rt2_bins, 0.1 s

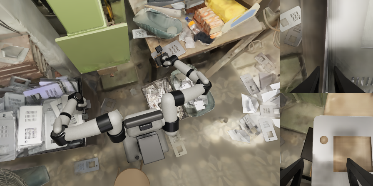R 502 -275 53, 56 14 -81, 28 -96 2, 61. L 259 400 33, -5 33 -94, 3 94 33, 19. Camera -88 42 1302, 27 -7 -96, -26 -97 0

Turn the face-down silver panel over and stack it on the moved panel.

0 127 128 129 128 128 128 80 128 128 128 128 128 128 199
